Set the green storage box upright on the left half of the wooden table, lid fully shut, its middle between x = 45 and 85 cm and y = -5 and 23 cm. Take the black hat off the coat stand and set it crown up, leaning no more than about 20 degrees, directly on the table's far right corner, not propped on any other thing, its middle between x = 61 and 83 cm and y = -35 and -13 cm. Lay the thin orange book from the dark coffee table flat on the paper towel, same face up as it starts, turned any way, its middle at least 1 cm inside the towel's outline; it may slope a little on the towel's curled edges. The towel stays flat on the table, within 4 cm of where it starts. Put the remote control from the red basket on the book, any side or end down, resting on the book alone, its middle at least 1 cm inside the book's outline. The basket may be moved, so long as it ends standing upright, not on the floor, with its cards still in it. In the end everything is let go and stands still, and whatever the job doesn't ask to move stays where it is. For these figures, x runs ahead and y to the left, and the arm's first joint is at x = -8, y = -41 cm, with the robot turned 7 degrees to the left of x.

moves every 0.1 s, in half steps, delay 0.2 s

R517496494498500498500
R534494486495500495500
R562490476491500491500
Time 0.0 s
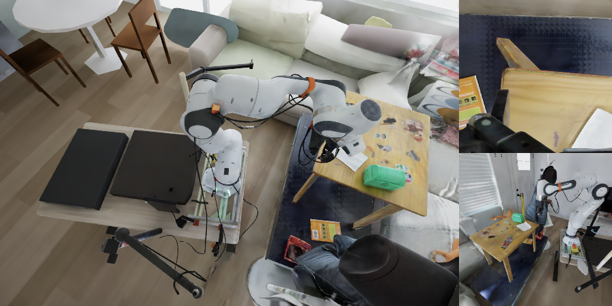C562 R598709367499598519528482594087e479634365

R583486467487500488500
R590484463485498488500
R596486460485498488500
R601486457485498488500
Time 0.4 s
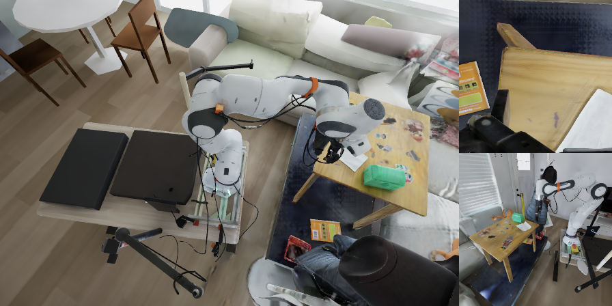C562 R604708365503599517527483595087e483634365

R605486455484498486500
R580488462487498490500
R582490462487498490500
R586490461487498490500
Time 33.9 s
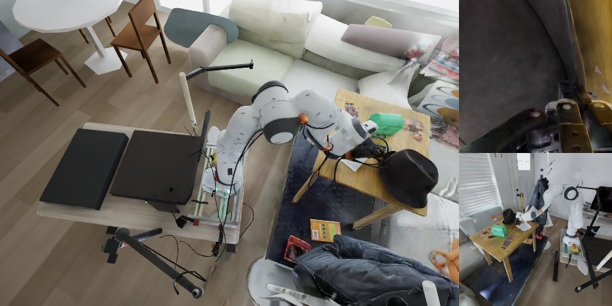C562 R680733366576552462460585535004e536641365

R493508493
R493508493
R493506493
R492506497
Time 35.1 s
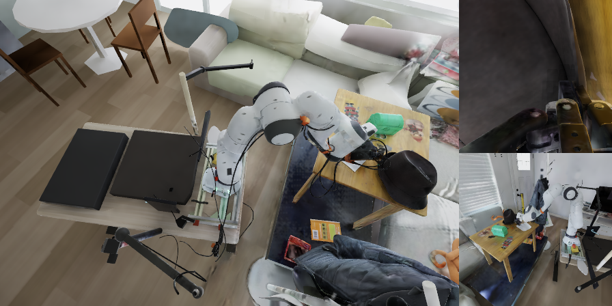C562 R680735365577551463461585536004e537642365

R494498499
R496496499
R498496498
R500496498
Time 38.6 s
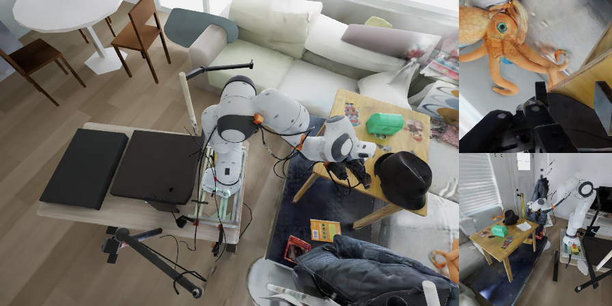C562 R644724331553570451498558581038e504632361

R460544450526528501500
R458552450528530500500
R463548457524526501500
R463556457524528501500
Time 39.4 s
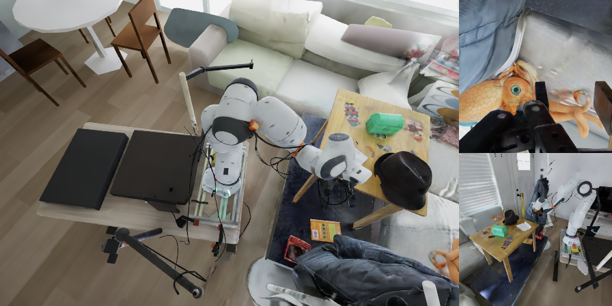C562 R630736315539581455524538589038e504632359

R472572468524528501500
R472578468524530501500
R470582468524532501500
R474576470522530501500
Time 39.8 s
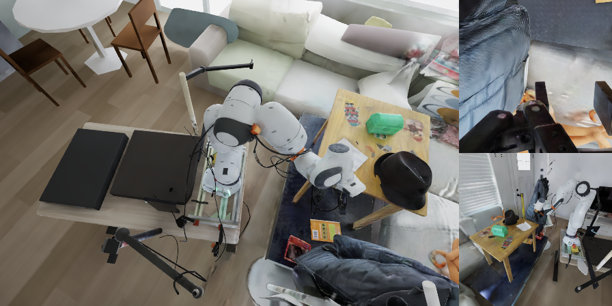C562 R624745310532586459538528588038e506633357

R473580472522532503500
R471586472522534501500
R475578475518530500500
R475586475518532500500
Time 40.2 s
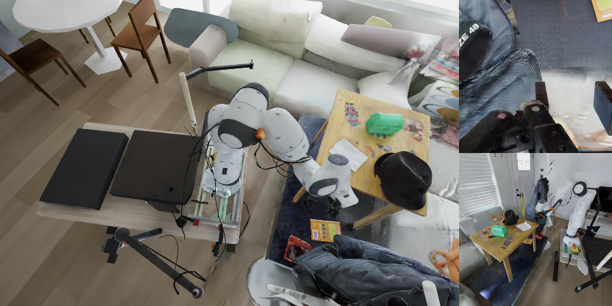C562 R618755305525590464551519584038e510633355

R473590474520536501500
R479582479518532502500
R479588479516534502500
R479592479516538500500
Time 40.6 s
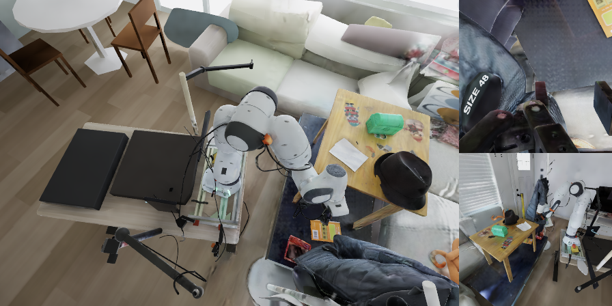C562 R613766302520593469565512575038e516635353

R482584482514534500500
R480590481514536500500
R480594483512538502500
R484584486510534501500
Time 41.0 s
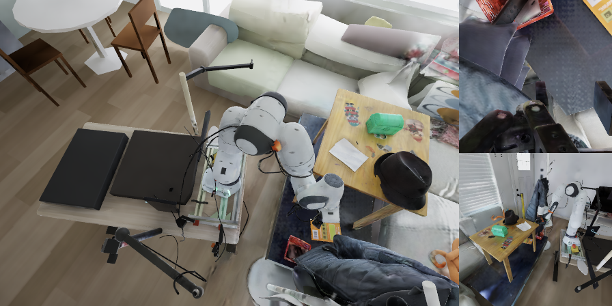C562 R609777300515595473577506563038e524637351

R484590486510536501500
R484594484510540499500
R490582483506534501500
R488590480506536501500
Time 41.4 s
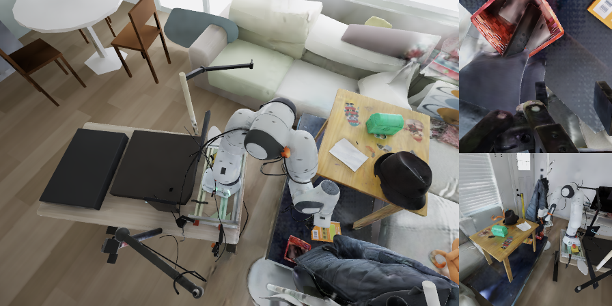C562 R604788300510597477587502548038e531641348

R488594480504540501500
R494584481504536501500
R495590479502538500500
R493596479500540500500
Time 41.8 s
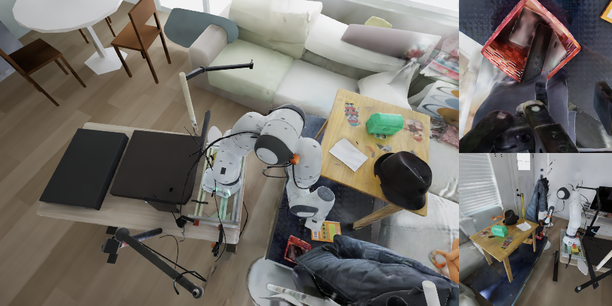C562 R600799299507598479595500531038e540645346

R497584479500534502500
R493592479498536502500
R493596477496540501500
R497582479496534501500
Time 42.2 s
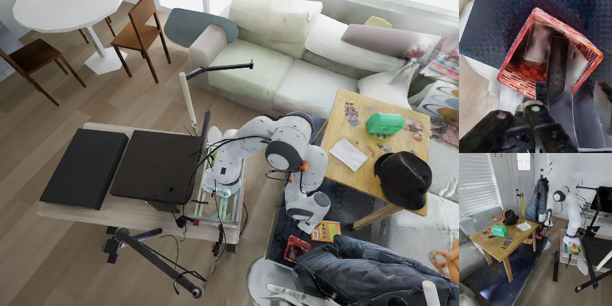C562 R597810298504598481599499512038e548652344

R493590477494536501500
R494590473494536499500
R494580473492532499500
R494576473492530501500
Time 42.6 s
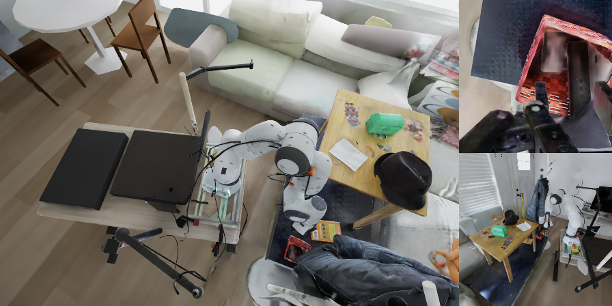C562 R594820297500598481600498492038e556660343

R495568475492526501500
R499560476492522501500
R501554478492518501500
R501546480492516501500
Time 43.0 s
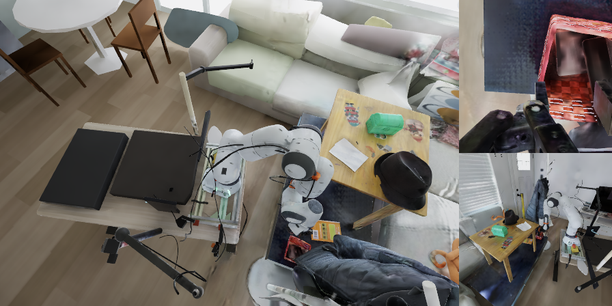C562 R592829295498598480597497477038e562667343

R502536482494510501500
R502534482494508501500
R502532484494508501500
R500532484494510501500
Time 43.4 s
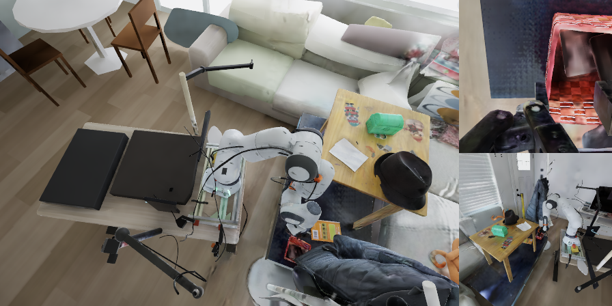C562 R591834294497598479595496469038e565672343

R500534484494510501500
R502532486494508501500
R504526488496504501500
R505522491
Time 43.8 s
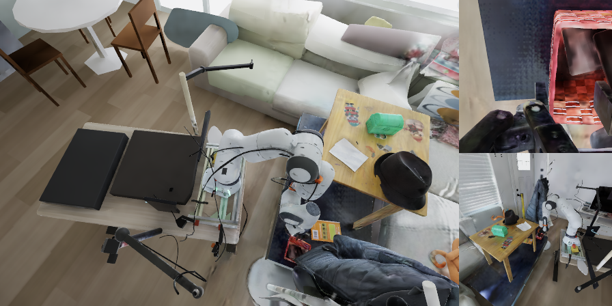C562 R590836293497597478593495464038e566674343

R505518491
R505516491
R505516493
R505516495
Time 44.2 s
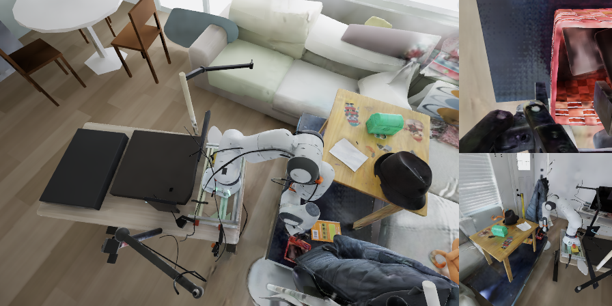C562 R590837293497597478593495463038e567675343

R503512496
R501506496
R499500496
R499496496
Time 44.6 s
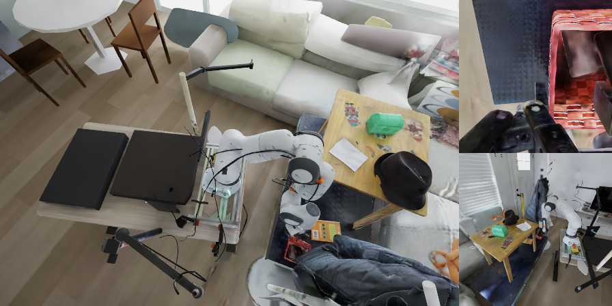C562 R591839292496597477592495462038e568677343

R498496498
R498496500
R498496502
R498496502
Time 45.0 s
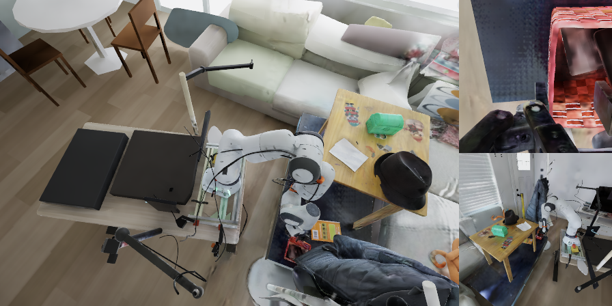C562 R591839292496597476593495463038e569678344

R498496502
R498496502
R498496502
R498496502
R495508493
R490520487
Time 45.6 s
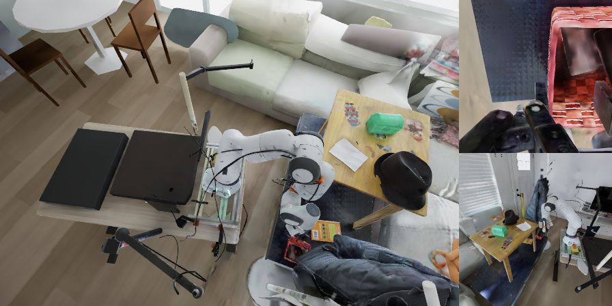C562 R591839292496597476593495463038e569678344

R481540473
R477560461
R479574457
R485584458
R494584467
